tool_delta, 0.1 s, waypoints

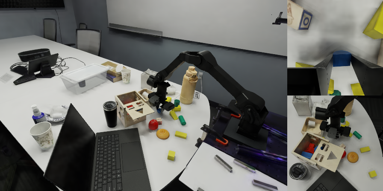R 115 597 774, 0 100 0, -62 0 79, 33. Camera 618, 1 53 85, 100 -2 0

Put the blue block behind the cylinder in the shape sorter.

R501501479502501500494
